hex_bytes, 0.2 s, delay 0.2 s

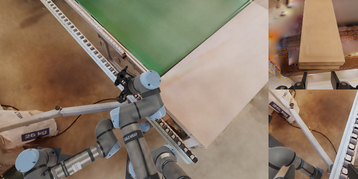R -70 840 362, -44 87 21, 44 1 90, 87. L 246 1578 386, 54 74 39, 58 1 -81, 44. Camera 1606, 0 91 41, 100 0 0

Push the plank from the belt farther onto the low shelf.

80080080080080080000072E7ED5BE7F88097FA013
